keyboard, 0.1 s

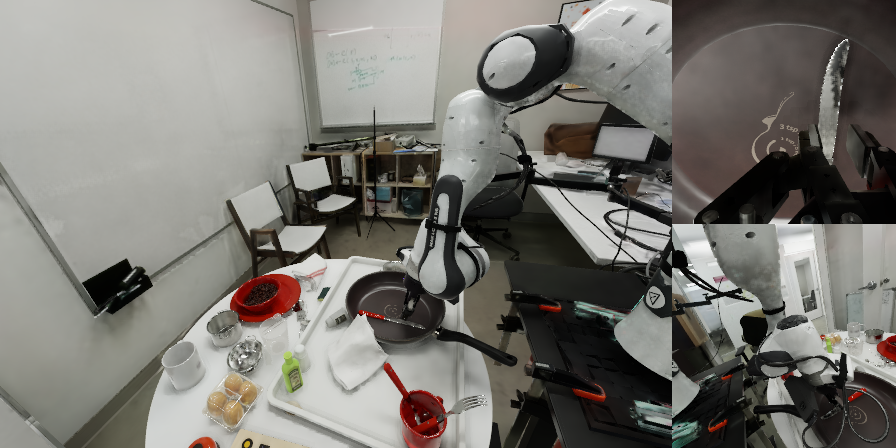R 159 629 616, -21 97 9, -37 1 -93, 27. Camera 681, -4 45 89, 100 9 0

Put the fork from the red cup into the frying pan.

> d1 r11 s19 k1 q1 l3 x1
